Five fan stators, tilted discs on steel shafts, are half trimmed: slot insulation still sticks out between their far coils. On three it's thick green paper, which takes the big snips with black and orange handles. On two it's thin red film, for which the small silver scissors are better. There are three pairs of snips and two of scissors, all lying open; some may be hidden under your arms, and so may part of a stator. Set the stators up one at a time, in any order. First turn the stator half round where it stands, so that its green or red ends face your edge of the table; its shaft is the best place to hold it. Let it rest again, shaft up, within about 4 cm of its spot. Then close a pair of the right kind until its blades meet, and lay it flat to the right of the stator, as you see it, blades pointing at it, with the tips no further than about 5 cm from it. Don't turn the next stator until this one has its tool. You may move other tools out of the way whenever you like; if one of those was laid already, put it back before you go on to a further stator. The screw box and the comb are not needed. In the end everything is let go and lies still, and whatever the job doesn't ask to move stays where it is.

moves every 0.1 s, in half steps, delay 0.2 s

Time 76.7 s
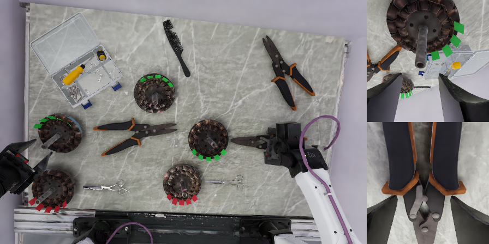C598 R596697208533594500495501400073 L412666212505598520432489572051

R490444501498494502500 L503588516500500500494
R493446513495476506500 L500574520502500500494
R500448524493458511500 L500556524
R510458551487420517500 L500530518504500504492
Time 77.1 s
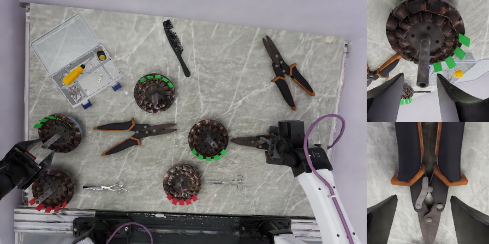C598 R595692210532595500497501400073 L412676213506598519431490572045

R520474571482392520500 L503516512504500504492
R533492585480368520491 L505510506502500502487
R534504587481354518491 L506512499500502500492
R530504586487344515484 L506510497498502500466
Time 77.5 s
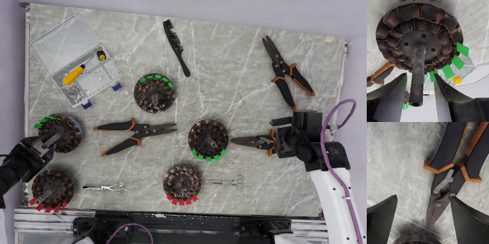C598 R597684223522597510536501407071 L411679215505598522431487571035

R528498588495338512490 L508510497498502500470
R528496590503338508484 L506510497498502500482
R530496590508340505490 L506508497498502500485
R529500582512352503493 L506508497498502500485
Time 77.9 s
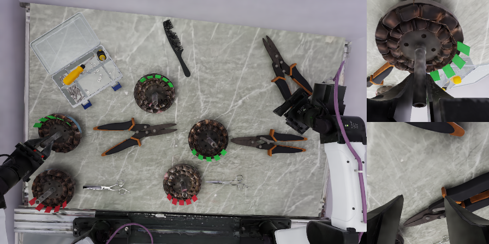C598 R602683239506598517588503453053 L411679215505598522431487571016

R527502576516364501500 L506508497498500500485
R523510560516382499500 L507496507488500503490
R519514553516398499500 L508484519478500504490
R511526537514422499500 L509472529469506509490
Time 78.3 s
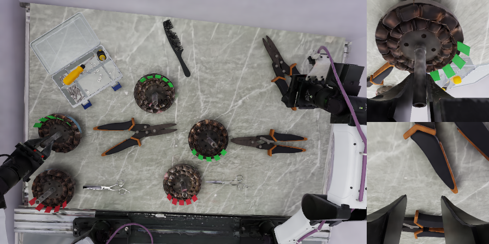C598 R607681254491596525598503521046 L412679216504598520431488571016

R509536529512440501500 L505464532465508509490
R506538518508460503500 L508460519471526515490
R506538518508476503500 L511456507477544518490
R506530518508486503500 L513452493484580525490
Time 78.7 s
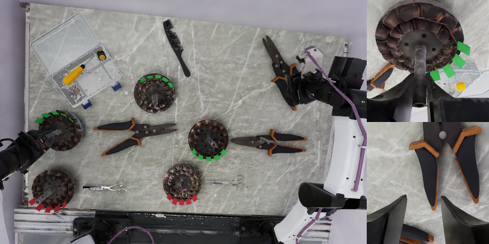C598 R608684256486596525589501546046 L413679221500600504436497577016

R505522516508492505500 L517446488488610529490
R504508518510494505500 L509452489494636527490
R504502518510496505500 L499458494498650520490
R505498516508498505500 L486464497499658512490
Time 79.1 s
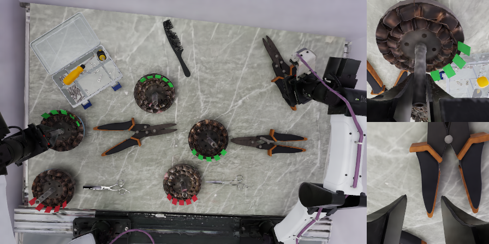C598 R608688256485596524586501550046 L417676221491600499473499596016

R503496516508498505500 L478466502501664508490
R503496512508498505500 L475468508500668502490
R503496510506498503500 L477468510500670498490
R500496504 L479468510498670496490
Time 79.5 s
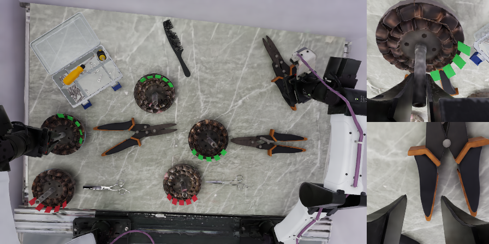C598 R608689258483595526586501551046 L416676218491600501544503590016

R498486504 L480468504494672497490
R498486504 L486472497492672501490
R498486502 L492476495492674501490
R498488500 L497478494494672503490
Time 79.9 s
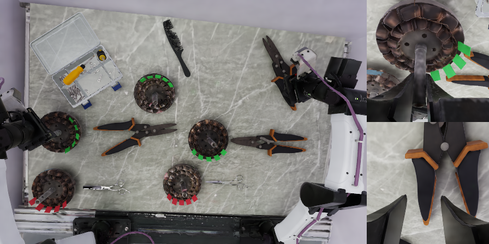C598 R608690258482595527586502552046 L413677220495600503594503533016

R500488500 L496482496496670502490
R500488500 L494484497498652504490
R500490500 L494480495500638504490
R500496500 L494482499504610504490
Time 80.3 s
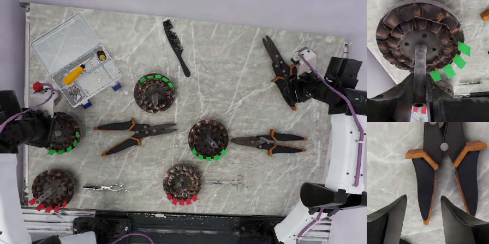C598 R608689259482594527586502552046 L413679219498600501590502457016

L494488501504588502490
L494498503504558502490
L494506503504538502490
L496506498502524502490
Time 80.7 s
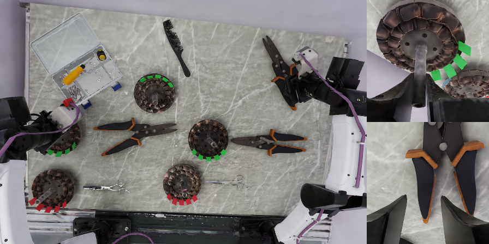C598 R608688259482594528586501552046 L413679218499600501561502421016

L496506496498516500490
L496506498498510500490
L496506498498508500490
R500504498 L496506498498506500533
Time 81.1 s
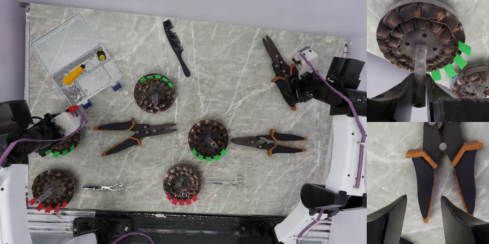C598 R608688259482594528586501552046 L413679218499600502557502418016

R500504498 L496506498498506500533
R500504498 L496506498498506500529
R500504498 L496504496
R500504498 L498502496
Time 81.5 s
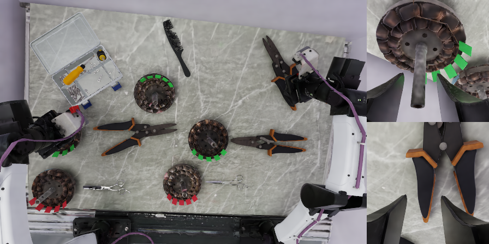C598 R608688259482594528586501552046 L413679218499600502555502416047

R502504500 L500502496
R502504498
R502504498
R500504500
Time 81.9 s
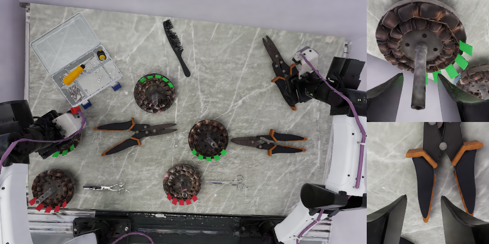C598 R609688259482594528586501552046 L412680218499600502554502416047

R500504500
R500504498
R500504500
R500504500
R502504500
R502504500
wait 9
L500482500
L500466500
L500440500
L499416506
L511416511504502500500
L523428506
L554456503498508496500
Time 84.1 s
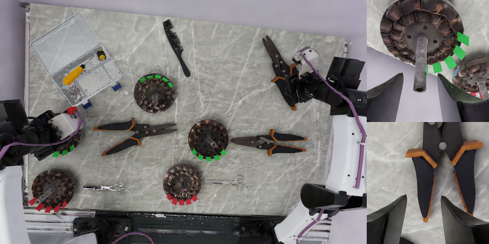C598 R609688259482594528586501552046 L412670220498600503554504416047

L585474505497512494500
L625496507499518492500
L651510509503520488500
L669522503505520486506
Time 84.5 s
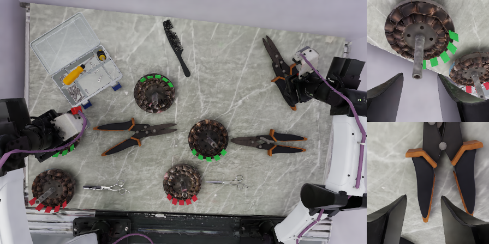C598 R609688259482594528586501552046 L422667220499600501549501413047

L675522505509518485506
L674516513515516485510
L674512517519514482506
L674516515517514483509
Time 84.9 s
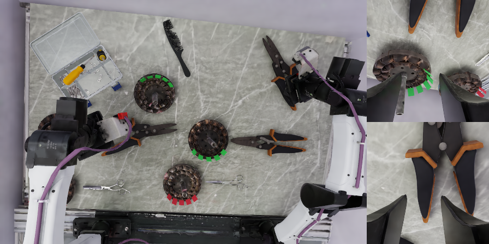C598 R609688259482594528586501552046 L448674219503600496536495407054

L674522515514514481506
L666528516513512483505
L658534518511512483500
L640528522511510483500
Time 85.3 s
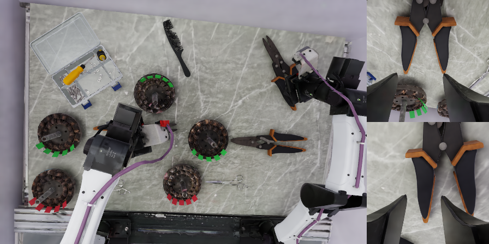C598 R609688259482594528586501552046 L474678218508600500525498403063

L627516529513508483500
L599514530515504483500
L577518527513504485500
L550516524511502487500
